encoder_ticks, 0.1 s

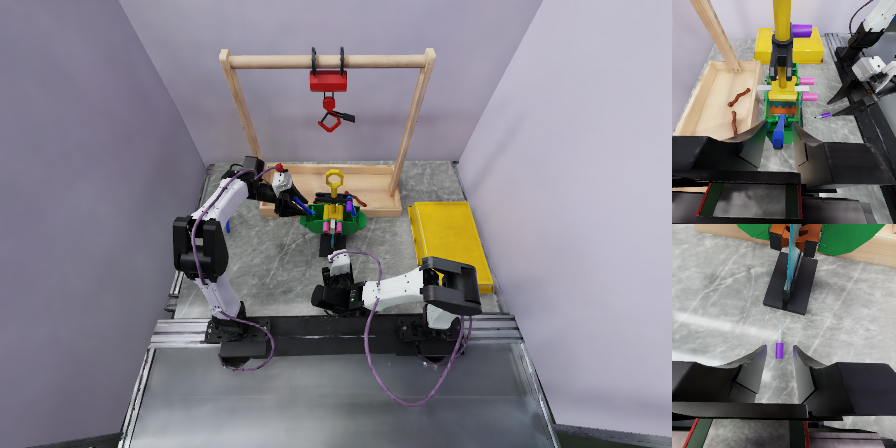R joints 81 95 43 -7 56 53, 168 -4 70, 87 17 -47, 20 -98 1, 43. L joints -9 104 83 -50 75 69, 347 101 220, -5 -97 -25, -100 5 0, 41. Camera -184 0 968, 53 -1 -85, -1 -100 0
2972,3128,2536,1964,2690,2656,43,1946,3226,2992,1477,2905,2838,41

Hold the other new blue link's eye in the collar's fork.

2972,3133,2537,1963,2688,2656,43,1946,3218,2990,1471,2909,2836,40
